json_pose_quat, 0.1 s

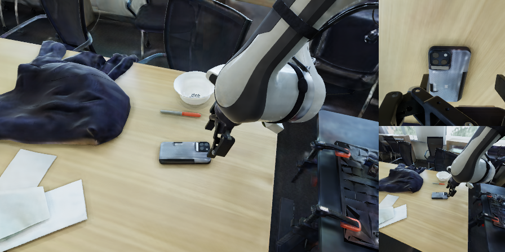R 510 11 72, 32 10 -94, -31 95 -1, 88. Camera 444 392 578, 20 -63 -75, -95 -30 0
{"arm": {"position": [0.510, 0.011, 0.072], "rotation": [0.168, -0.157, 0.973, 0.024], "gripper": 0.088}}

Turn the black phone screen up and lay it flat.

{"arm": {"position": [0.514, 0.008, 0.069], "rotation": [0.173, -0.157, 0.972, 0.024]}}
